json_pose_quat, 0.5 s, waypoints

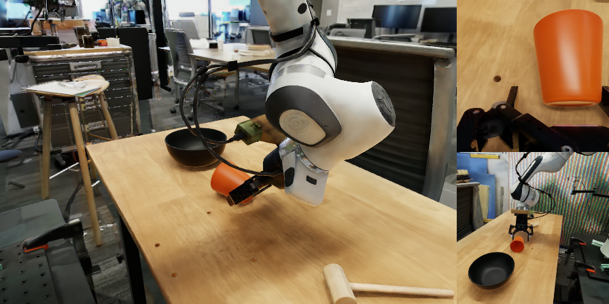R 528 57 25, -21 68 -70, 96 26 -3, 83. Camera 184 -417 380, 50 77 -40, 84 -54 0
{"arm": {"position": [0.528, 0.057, 0.025], "rotation": [0.315, -0.564, -0.730, -0.225], "gripper": 0.083}}

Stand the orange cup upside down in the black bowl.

{"arm": {"position": [0.533, 0.066, 0.028], "rotation": [0.337, -0.555, -0.717, -0.256]}}
